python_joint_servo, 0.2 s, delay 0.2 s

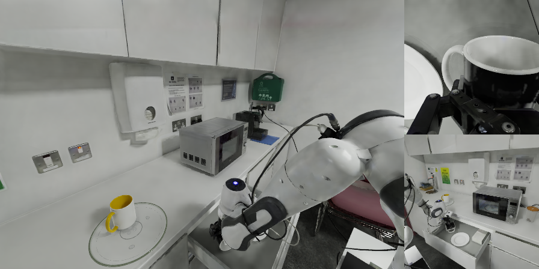R joints 70 39 -38 -126 39 161 23, 524 242 -130, 21 -9 -97, 34 94 -1, 80. Camera 144 662 548, 74 -59 -32, -62 -78 0
arm.servo_j([1.223, 0.678, -0.658, -2.191, 0.674, 2.809, 0.407])
arm.gripper.move(0.080)

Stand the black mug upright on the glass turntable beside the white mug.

arm.servo_j([1.570, 0.439, -1.022, -2.294, 0.428, 2.611, 0.591])
arm.gripper.move(0.040)
